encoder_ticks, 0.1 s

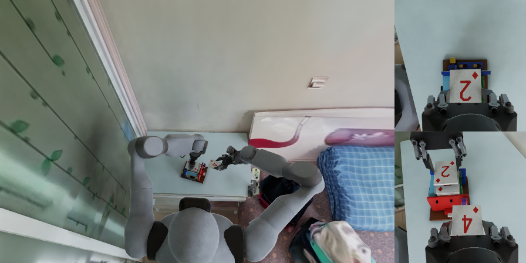R joints 44 45 -106 94 74 -12 -30, 503 -104 124, 17 58 -80, 96 -29 -1, 59. L joints -53 -85 113 -82 119 -32 -47, 497 51 120, 3 13 -99, 97 -24 0, 60. Camera -103 -24 1396, 56 3 -83, 3 -100 -2
2552,2557,843,3117,2894,1913,1704,59,1443,1078,3331,1114,3403,1679,1512,60

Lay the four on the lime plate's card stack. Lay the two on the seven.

2560,2553,841,3116,2886,1917,1686,46,1446,1069,3327,1122,3402,1678,1509,46
